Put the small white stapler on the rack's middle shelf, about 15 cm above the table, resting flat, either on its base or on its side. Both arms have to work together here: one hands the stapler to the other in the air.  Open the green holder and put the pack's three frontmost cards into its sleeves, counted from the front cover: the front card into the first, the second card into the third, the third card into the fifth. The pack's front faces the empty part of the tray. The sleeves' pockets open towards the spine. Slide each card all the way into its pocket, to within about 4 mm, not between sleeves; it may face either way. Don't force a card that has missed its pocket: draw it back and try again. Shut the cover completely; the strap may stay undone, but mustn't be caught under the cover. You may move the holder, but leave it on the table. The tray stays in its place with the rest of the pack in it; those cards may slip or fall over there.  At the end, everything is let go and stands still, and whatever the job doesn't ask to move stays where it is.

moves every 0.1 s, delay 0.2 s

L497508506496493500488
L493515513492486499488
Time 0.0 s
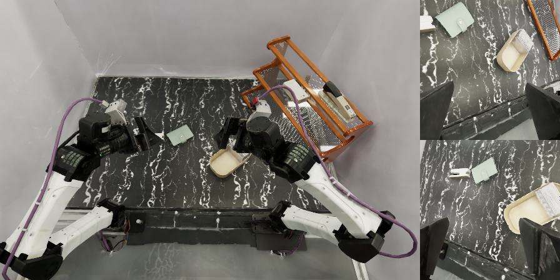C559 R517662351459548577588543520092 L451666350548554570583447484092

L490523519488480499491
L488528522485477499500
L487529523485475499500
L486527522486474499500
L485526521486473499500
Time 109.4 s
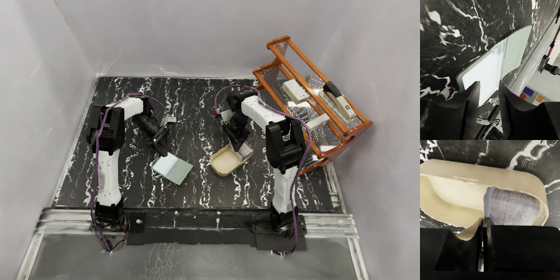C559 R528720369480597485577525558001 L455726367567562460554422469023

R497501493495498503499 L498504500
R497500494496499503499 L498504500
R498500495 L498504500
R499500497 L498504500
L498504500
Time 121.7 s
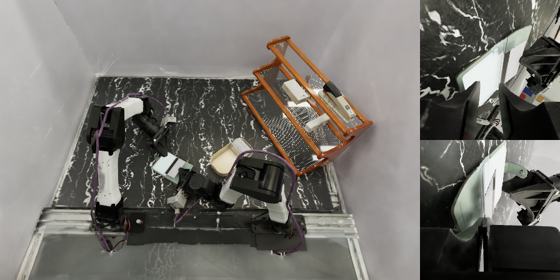C559 R468726347422541548465409521001 L455726367567562460554422469023

R503504498 L498504500
R503504499 L498504500
R502504499 L498504500
R502504499 L498504500
R502504499 L498504500
R502504499 L498504500
R502504499 L498504500
R502504499 L498504500
R502504499 L498504500
R502504499 L498504500
R502504499 L498504500
R502504499 L498504500
R502505499 L498504500
R502506499 L498504500
R501506500 L498504500
R499506501 L498504500
R498506502 L498504500
R496506502 L498504500
R495505503 L498504500
R494505504 L498504500
R494504503 L498504500
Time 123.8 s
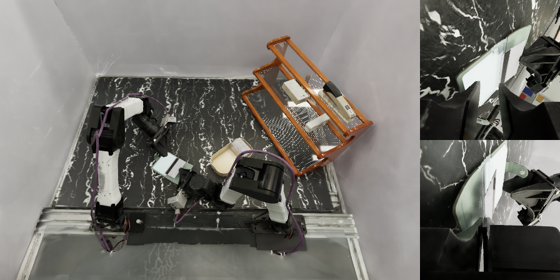C559 R468727347423541548465409521001 L455726367567562460554422469023

R494504503 L498504500
R495504502 L498504500
R495504502 L498504500
R496504502 L498504500
R496504502 L498504500
R497503502 L498504500
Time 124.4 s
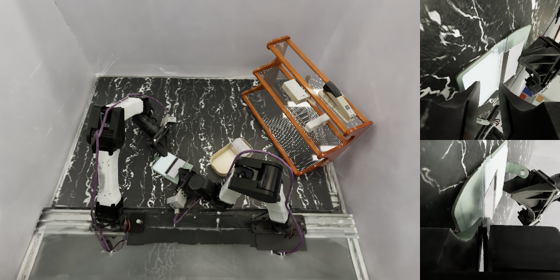C559 R467727348423541549465409521001 L455726367567562460554422469023

R498503501 L498504500
R499502500 L498504500
R500502499 L498504500
R500502499 L498504500
R500502499 L498504500
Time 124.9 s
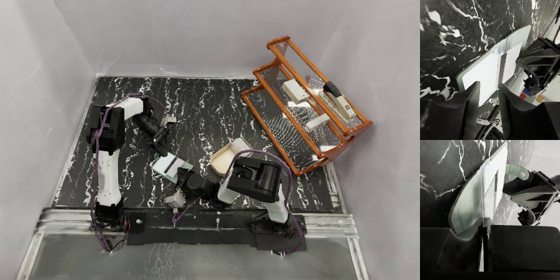C559 R466727348423541549465409521001 L455726367567562460554422469023

L498504500
R501501499 L498504500
R502501498 L498504500
R503501498 L498504500
R504501497 L498504500
R505502497 L498504500
R505502496 L498504500
R506502496 L498504500
R507502495 L498504500
R507502496 L498504500
R507502496 L498504500
R507502497 L498504500
R507502497 L498504500
R507502497 L498504500
R506501497 L498504500
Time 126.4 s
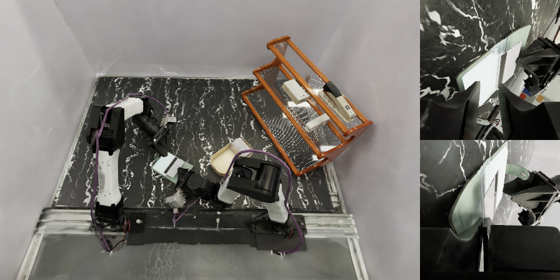C559 R467727348423541548465409521001 L455726367567562460554422469023

R504499499 L498504500
R502498500 L498504500
R500497501 L498504500
R499497501 L498504500
R499497501 L498504500
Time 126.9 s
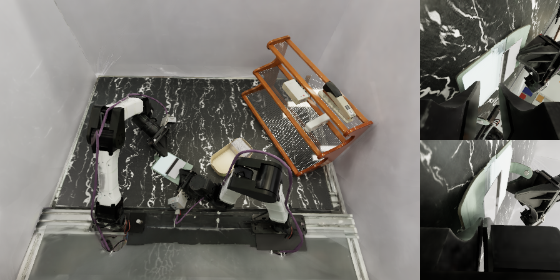C559 R468728347423542548464409522001 L455726367567562460554422469023

R499497501 L498504500
R499497501 L498504500
R499497501 L498504500
R499497501 L498504500
R499498501 L498504500
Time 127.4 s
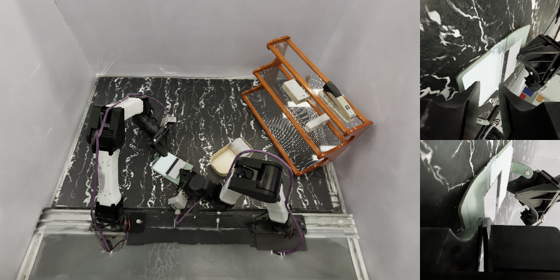C559 R469728347423543548463410522001 L455726367567562460554422469023

R499498501 L498504500
L498504500
L498504500
L498504500
L498504500
L498504500
R499499500 L498504500
L498504500
L498504500
R498498501499500499499 L498504500
R498497501498500497499 L498504500
R497496501497500496499 L498504500
R497496502496500495499 L498504500
R497497503497500495499 L498504500
R496497502497500496499 L498504500
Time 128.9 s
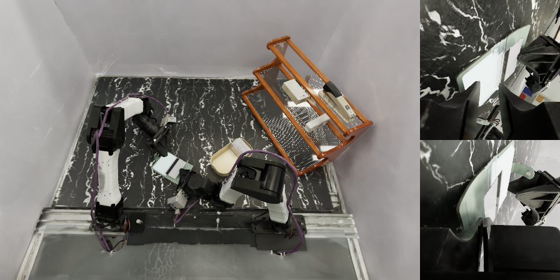C559 R468728347426547547459412524001 L455726367567562460554422469023

R495498502 L498504500
R494498503 L498504500
R494499503 L498504500
R494499503 L498504500
R494499503 L498504500
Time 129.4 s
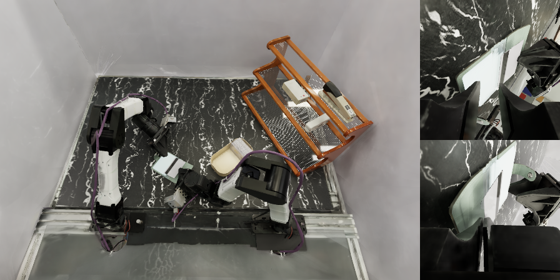C559 R468727348427551546457414526001 L455726367567562460554422469023

R493499504 L498504500
R494499504 L498504500
R494499504 L498504500
R495499503 L498504500
R495499503 L498504500
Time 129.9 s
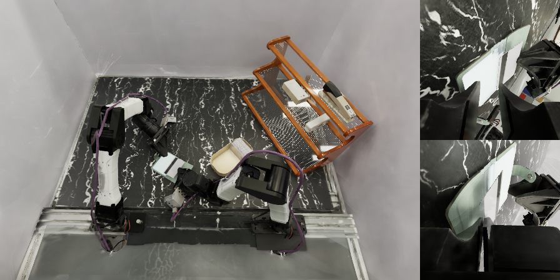C559 R467727348428551546456414526001 L455726367567562460554422469023

R495499503 L498504500
R495499503 L498504500
R495499503 L498504500
R496499502 L498504500
R497499501 L498504500
R498498500 L498504500
R498498500 L498504500
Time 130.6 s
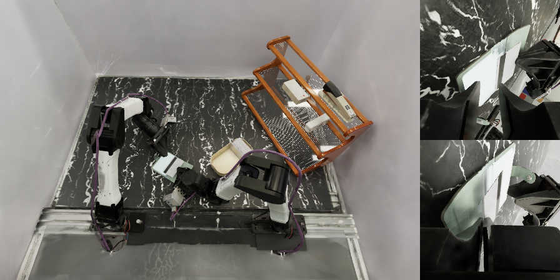C559 R466727349427551546456414527001 L455726367567562460554422469023

R499498500 L498504500
L498504500
R499498500 L498504500
L498504500
L498504500
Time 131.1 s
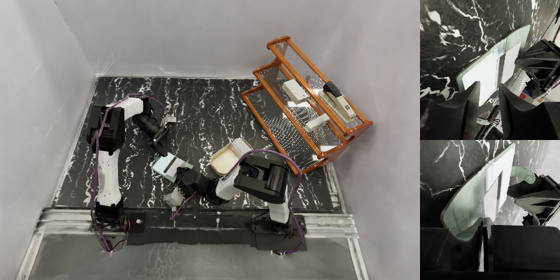C559 R466727349427551546456414527001 L455726367567562460554422469023

L498504500
L498504500
L498504500
R501498498501500502499 L497504501
R503498497502500503499 L497503501
R505497496503500504499 L496503501
R506497496503500505499 L495503502
R507496497503500504499 L495502502
R506496497503501504499 L495502502
R505496497502501503499 L495502502501502502500
R505496498502501503499 L495502502501503502500
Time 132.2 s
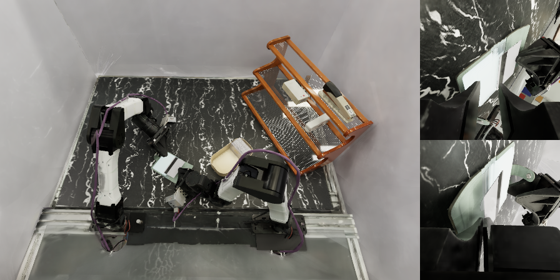C559 R468728348425548546459412525001 L455726367568562460554421470023

R505495498 L495502502501503503500
R505495497 L495502502501502503500
R504495498 L495502502502502503500
R503495498 L495502502502502503500
R503495498 L496502502502502503500
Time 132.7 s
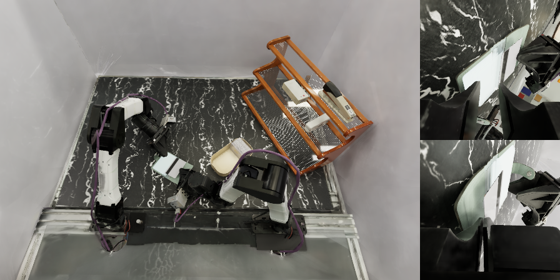C559 R469728347424547546460412524001 L455726367568561459554421471023

R503495498 L496502502502502502500
R503495498 L496502502502502502500
R502495498 L495502502502502503500
R501495499 L495502502502502503500
R500495500 L495502502502502503500
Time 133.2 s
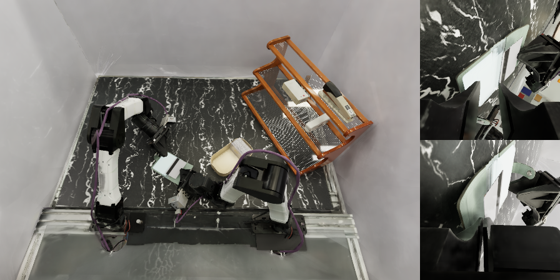C559 R469728347424546546460411523001 L455726367568561459554421471023

R500495501 L496502502502502503500
R499495501 L496502502502502502500
R499495501 L496502502502502502500
R498494502 L495502502502502503500
R498494502 L495502502502502503500
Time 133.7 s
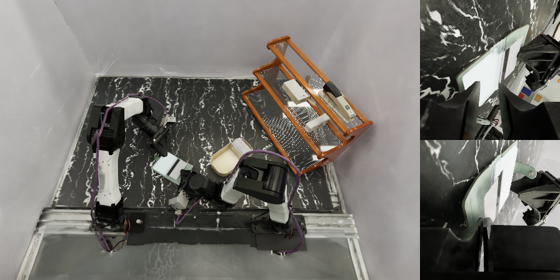C559 R470728346425547546459412524001 L455726367568561459554421471023

R498495502 L495502502502502503500
R499497502 L496502502502502503500
R499497501 L496502502502502502500
R499497501 L496502502502502503500
R498497501 L495502502502502503500
R498498501 L495502502502502503500
R498498501 L495502502502502502500
R498498501 L496502502502502502500
R498498501 L496502502502502503500
R498498501 L495502502502502503500
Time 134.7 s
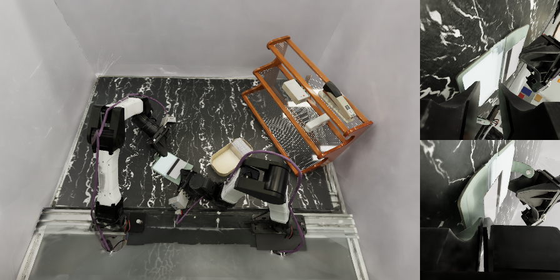C559 R470727346424546546460411524001 L455726367568561459554421471023

R498498501 L495502502502502503500
R498498501 L495502502502502503500
R498498501 L496502502502502502500
R499498501 L496502502502502503500
R499499500 L496502502502502503500
L495502502502502503500
L495502502502502503500
R500498500498500497499 L495502503502502502500
R501497499496500494499 L494502503502502502500
R502496498494500491499 L494502503502502503500
R505499497493500488499 L493502504502502503500
R508509496494500488499 L493502504502502503500
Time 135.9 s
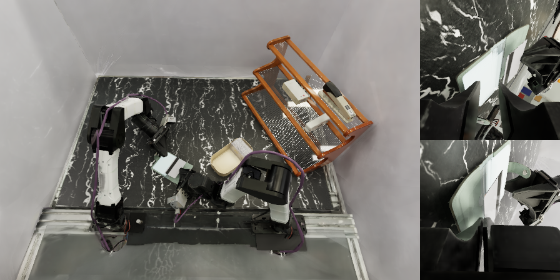C559 R468724347425547546460411524001 L455726367568561459553421471023

R510519496494499489499 L493502504502502503500
R511524495495499491499 L493502503502502503500
R509522496496499493499 L493502504502502503500
R508519496497499494499 L493502504502502503500
R507519496497499494499 L493502504502502503500
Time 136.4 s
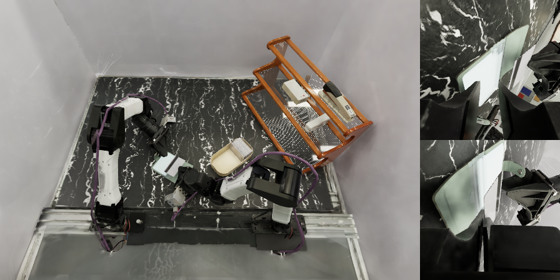C559 R468722347427551545456414527001 L455726367568561459553420471022

R507519496497499494499 L493502504502502503500
R507519496497499494499 L493502504502503503500
R508519496497499494499 L493502504502503503500
R508519496497499494499 L493502504503503503500
R507518496497499494499 L494502503503502503500
R507517497498499495499 L494502503503502503500
R506512498498500496499 L494502503503501503500
R504507499 L496500503502501502500
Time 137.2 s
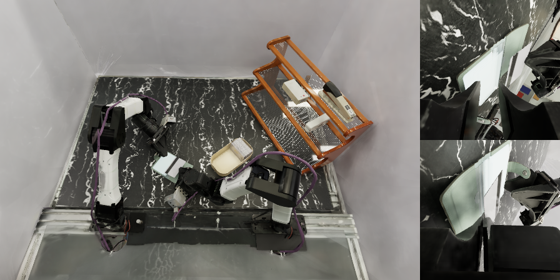C559 R469725346429555544453416528001 L454727367567561458553421471022

R502502500 L497500503
L497500503
L499500502
L503496500
L505494499499498497500
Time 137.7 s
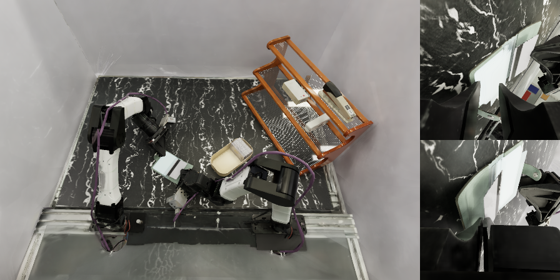C559 R470727346430557543452418529001 L452728368563565459556424466022

L506494498498498497500
L505495499499498498500
L505495499499498498500
L505495499499498498500
L505495499499498498500
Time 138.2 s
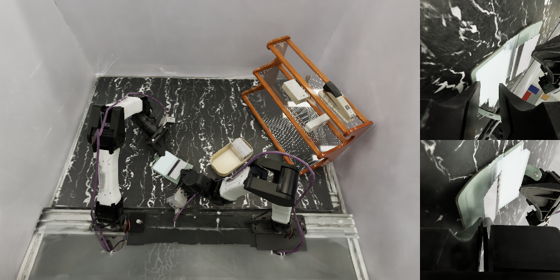C559 R470727346430557543452418530001 L452728368563565459556424466022

L505496499499498498500
L505496499499498498500
L504496499
L503496498
L503496498
L502496498
L502497498
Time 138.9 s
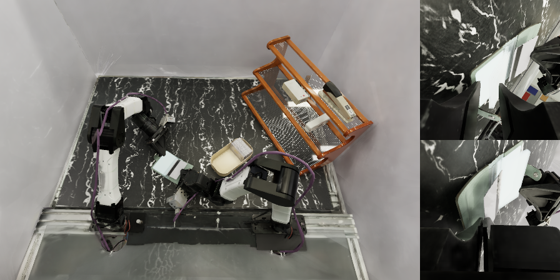C559 R470727346430557543452418530001 L452728368565565459556424467022

L500497499
L500497499
L499497499
L500497499
L495495502
L491493505500502500500
L491487505
L491482505
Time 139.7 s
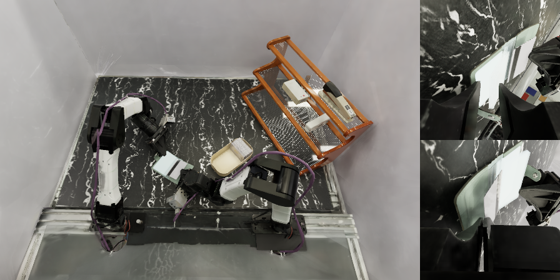C559 R470727346430557543452418530001 L453728368565564459555423468022

L495480500
L500478496
L506480492
L513482491
L516491490
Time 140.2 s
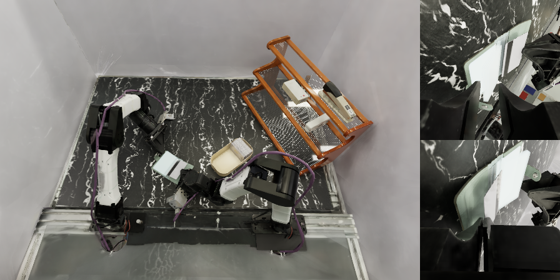C559 R470727346430557543452418530001 L452723369566563459555423468022

L517502487
L512507491
L505511497
L501511503
L499512503
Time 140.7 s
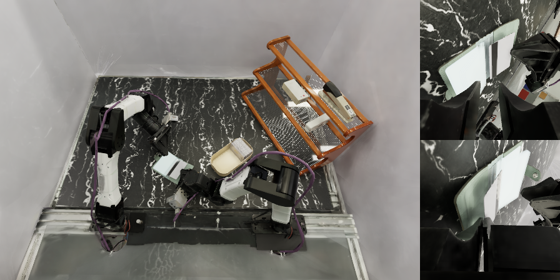C559 R470727346430557543452418530001 L456721365565564458554423467022

L498513503
L497514502
L496515501
L495517501497500501500
L495519500496500501500
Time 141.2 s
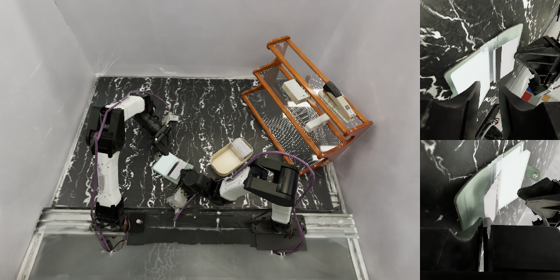C559 R470727346430557543452418530001 L457723366565565460554424464022

L495518500496500501500
L495516499496500501500
L495514499497500501500
L495513499497501501500
L495513499497501501500
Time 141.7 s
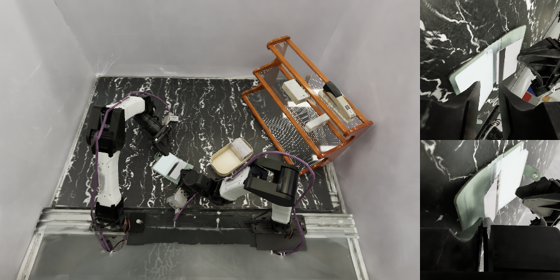C559 R470727346430557543452418530001 L457724367565564460554424465022

L496513499497501501500
L496511499497501501500
L497508500
L497505501
L497505501
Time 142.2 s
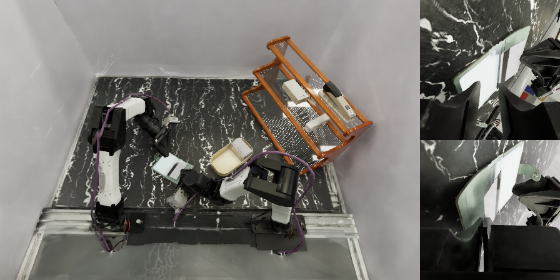C559 R470727346430557543452418530001 L456726366566562459554422468022

L497505501501502502500
L497504501501502502500
L497504501502501502500
L498504501
L498504501
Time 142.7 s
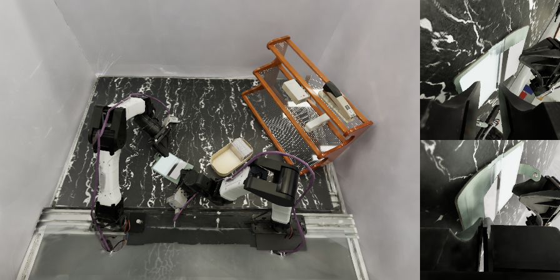C559 R470727346430557543452418530001 L456726366567562458553421469022

L498504501
L498503500
L498503500
L498503499
L498503499
L498503500
L498503499
L498503500
L498503500
L498503500
R499500501 L498503499
R498500502 L498503499
R496500503 L498503500
R495500503 L498503500
R493500503 L498503499
R492500504 L498503500
R490500504 L498503500
R489500504 L498503499
R489502503 L498503500
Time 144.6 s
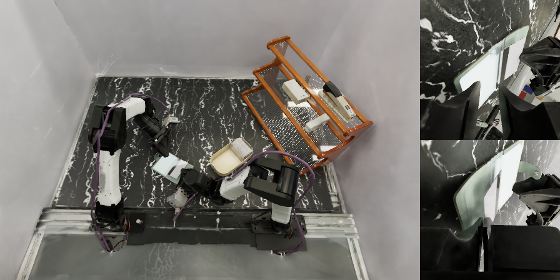C559 R470726347430556544452417530001 L456726366567562458553421469022

R492503502 L498503500
R493504501 L498503500
R494503501 L498503500
R494503501 L498503500
R495503501 L498503499
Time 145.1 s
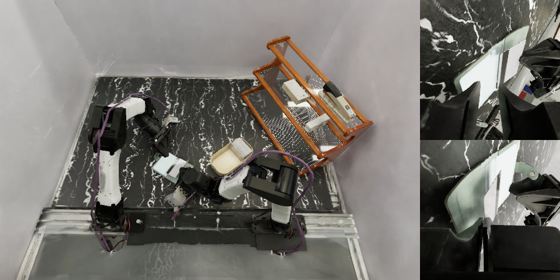C559 R469726348430556544453417530001 L456726366567562458553421469022

R497502500 L498503500
R499502499 L498503500
R500502499 L498503500
R501502499 L498503500
R501502499 L498503500
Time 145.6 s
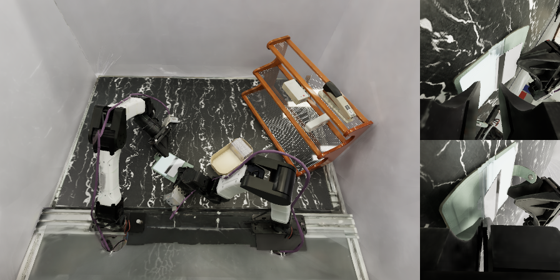C559 R467726348430556544453417530001 L456726366567562458553421469022

R501502499 L498503500
R501502499 L498503500
R501502499 L498503500
R501502499 L498503500
R501502499 L498503500
R501502499 L498503500
R500502500 L498503500
R499502501 L498503500
R497502502 L498503500
R497503502 L498503500
R498503502 L498503500
R500503501 L498503500
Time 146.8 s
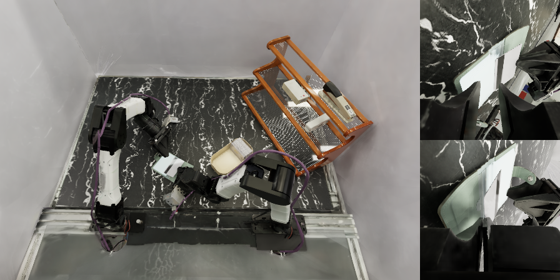C559 R466726348430556544452417529001 L456726366567562458553421469022

R501503501 L498503500
R501503501 L498503499
R501503501 L498503500
R501503500 L498503499
R502503500 L498503500
R502502500 L498503500
R502502500 L498503500
R502502500 L498503499
R502502500 L498503500
R502502500 L498503500
R502502500 L498503500
R504502499 L498503500
R507502497 L498503500
R509502496 L498503500
R511502494 L498503500
R512503494 L498503500
R512504493 L498503500
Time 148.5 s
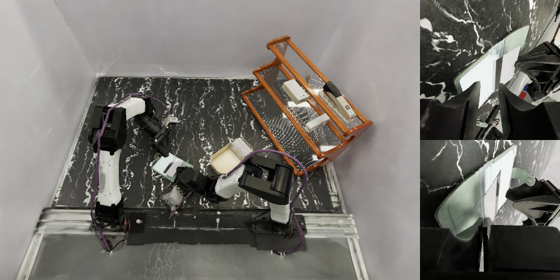C559 R466726348429555544453417529001 L456726366566562458553421469022

R512505494 L498503500
R511506494 L498503500
R510506494 L498503500
R510505494 L498503500
R509505494 L498503500
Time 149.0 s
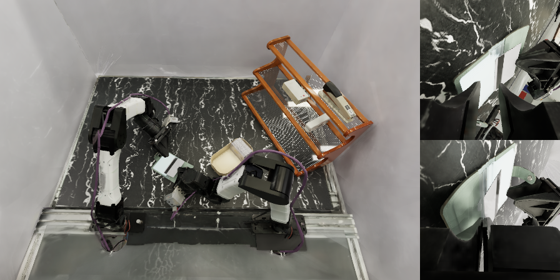C559 R467727348428554544454416528001 L456726366566562458553421469022

R509505494 L498503500
R509505494499500497499 L498503500
R509505495 L498503500
R507505497 L498503500
R504505498 L498503500
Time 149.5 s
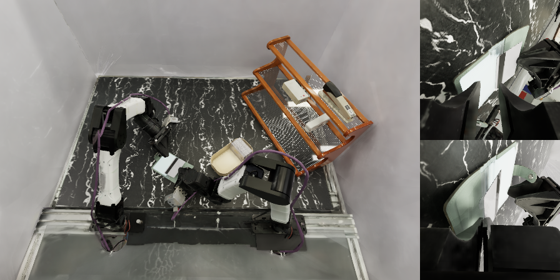C559 R468727348428554544454416528001 L456726366566562458553421469022

R502504498 L498503500
R502504498 L498503500
R502504498 L498503500
R501503499 L498503500
R501503499 L498503500
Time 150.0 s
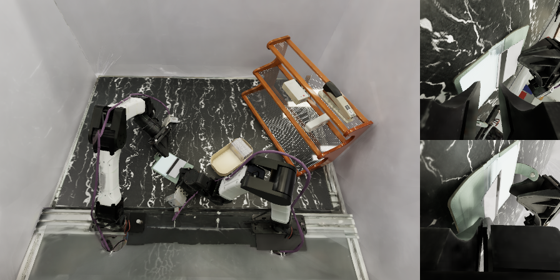C559 R469727347429555544453416529001 L456726366566562458553421469022

R501502499 L498503500
R501502499 L498503500
R501502500 L498503500
R501502500 L498503500
R501502500 L498503500
R501502500 L498503500
R501502500 L498503500
L498503500
L498503500
L498503500
R499502500 L498503500
R498502501 L498503500
R497502501 L498503500
R496502501 L498503500
R494502502 L498503500
R493502503 L498503500
R492502504 L498503500
R491502504 L498502500
R489501504 L498503500
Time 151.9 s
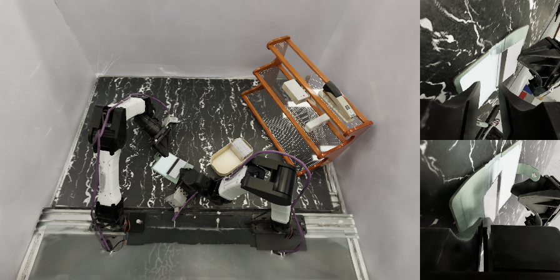C559 R469727347430556544452417529001 L456726366566562458553421469022

R488501505 L498503499
R488500505 L498502500
R488498504 L498502499
R488496504501499503499 L498503499
R488495504501499504498 L498503500
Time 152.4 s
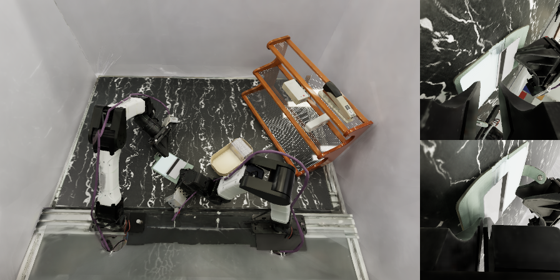C559 R469729347432559543450419530002 L456726366566562458553421469022

R488495504501499504498 L499503499
R488493504501499504498 L499502499
R488492504501500505498 L498503499
R488491505501500505498 L498503500
R488491504502499505498 L498503499
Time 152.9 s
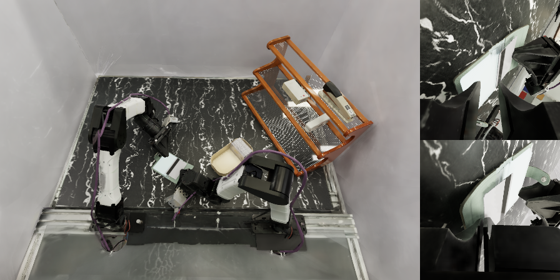C559 R469730347432559543449420530002 L456726366566562458553421469022

R488491504502499505498 L498502499
R488491505502499505498 L499502500
R488491504502499505498 L499503500
R488491504502499505498 L499503500
R489491504502499505498 L498502500
R490491503502499505498 L499503500
R492490503502499505498 L498502499
R493490502502499505498 L498502500
R494489501502499505498 L499502500
R495489501502499505498 L499503499
R495489501502499505498 L498503499
R495489501502499505498 L499503499
R495489501502499505498 L499502500
R495489501502499505498 L498503500
R495489501502499504498 L498503500
R495490501502499504498 L498503500
R495490501501499504498 L499502500
R495490501501499504498 L498502500
R495490501501500503498 L498503500
R495491501502500503498 L499503500
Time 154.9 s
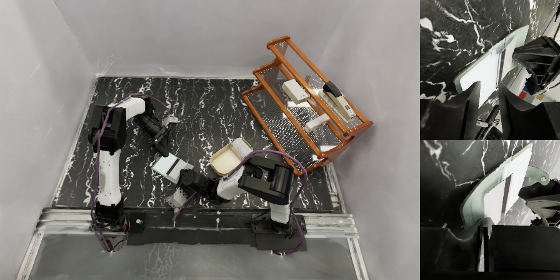C559 R469730347431559543450419530002 L456726366566562458553421469022

R495491502502500503498 L499502500
R495491502502500503498 L498503500
R495491502502500503498 L499503500
R495491502502500503498 L498502500
R496492503502501503498 L499502500
R496492503502501502498 L498503500
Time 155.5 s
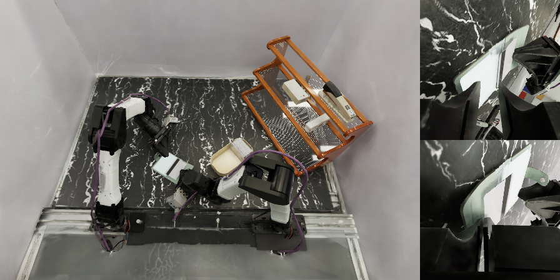C559 R469730347431559542450419530002 L456726366566562458553421469022

R497493503 L498503500
R497494503 L499503500
R497495502 L499502499
R497496502 L498503500
R498497502 L498503500
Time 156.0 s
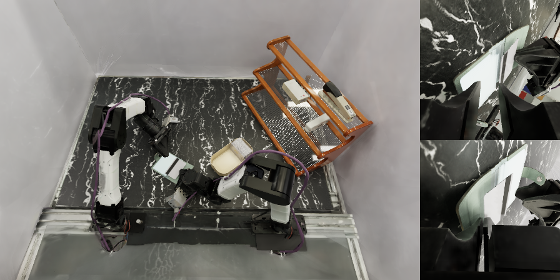C559 R469729347430558543451418530002 L456726366566562458553421469022

R498497502 L499503500
R498498502 L498503500
R499499501 L498503500
L499503499
L499503500
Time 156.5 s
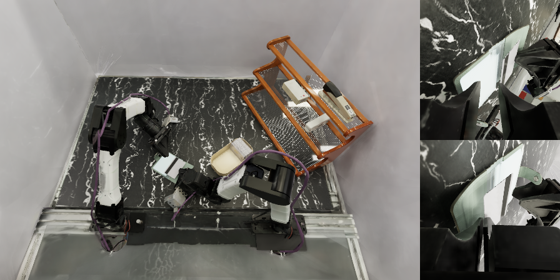C559 R468728347430556543452417529002 L456726366566562458553421469022

L498503500
L498503500
R500500500499500498498 L498503500
R501498500498500496498 L499503500
R501497499497499494498 L499503500
R503497499496499492498 L498503500
R505500497495499490498 L498503500
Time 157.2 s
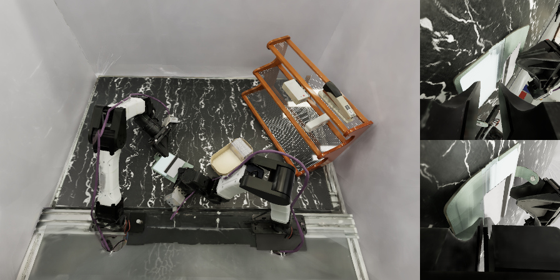C559 R467725348430557544452418529002 L456726366566562458553421469022

R506505496493499489498 L498503499
R507509495493499488498 L499503500
R509510495492499488498 L498503500
R509510495492499488498 L498503500
R509508496492500488498 L499503500
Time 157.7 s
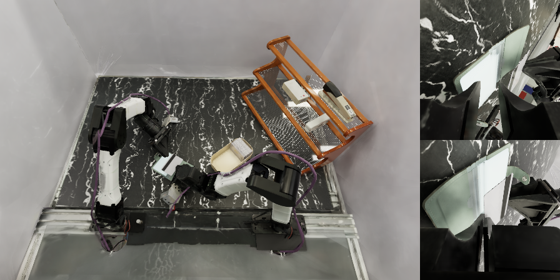C559 R466723348434562542446422531002 L456726366566562458553421469022

R509507496492500489498 L499503500
R509507497491500489498 L498503500
R510509496491500489498 L498503500
R511510496491500489498 L499503500
R511512495492500490498 L499502500
